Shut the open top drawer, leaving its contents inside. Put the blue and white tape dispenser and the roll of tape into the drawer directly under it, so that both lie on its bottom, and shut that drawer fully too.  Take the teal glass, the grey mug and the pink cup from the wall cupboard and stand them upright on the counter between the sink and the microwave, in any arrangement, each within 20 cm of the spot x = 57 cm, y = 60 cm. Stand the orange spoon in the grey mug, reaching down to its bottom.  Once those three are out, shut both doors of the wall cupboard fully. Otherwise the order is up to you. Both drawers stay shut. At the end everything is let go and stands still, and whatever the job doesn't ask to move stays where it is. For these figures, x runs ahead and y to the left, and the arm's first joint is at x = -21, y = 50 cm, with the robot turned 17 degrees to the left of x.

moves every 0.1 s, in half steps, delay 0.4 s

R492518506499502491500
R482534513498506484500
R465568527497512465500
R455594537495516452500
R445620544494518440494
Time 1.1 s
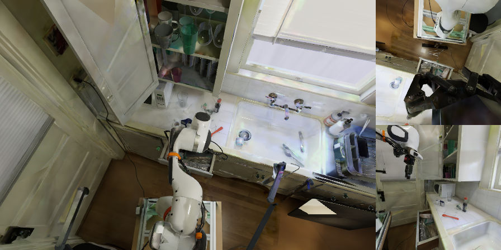C563 R506785344488597479401487497089e492720241

R441634549494520433494
R441644552495520430492
R441650552498520431500
R443656550500518434495
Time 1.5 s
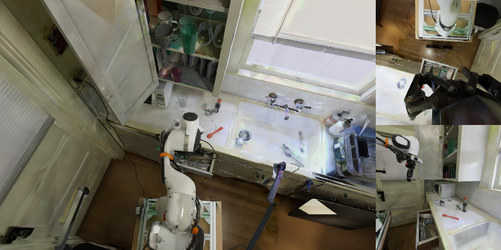C563 R499796347504597477400506504088e488719245

R446660548502514437500
R451666542507508444495
R453670538509504450500
R458674530513498456494
